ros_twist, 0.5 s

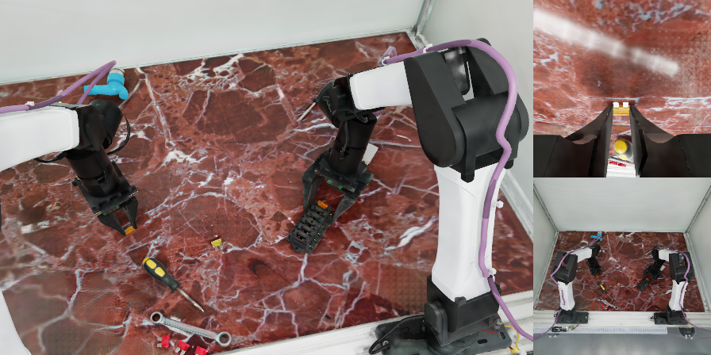R 266 -185 10, -26 25 -93, 69 72 0, 53. L 306 182 13, -3 -1 -100, 41 -91 0, 17. Camera -118 -3 724, 55 -11 -83, -19 -98 0

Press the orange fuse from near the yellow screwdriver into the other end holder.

right_twist: {linear: {x: 0.000, y: 0.000, z: 0.000}, angular: {x: 0.00, y: 0.00, z: 0.00}}
right_gripper: {position: 0.011}
left_twist: {linear: {x: -0.003, y: 0.008, z: -0.008}, angular: {x: 0.00, y: -0.01, z: 0.37}}
left_gripper: {position: 0.000}
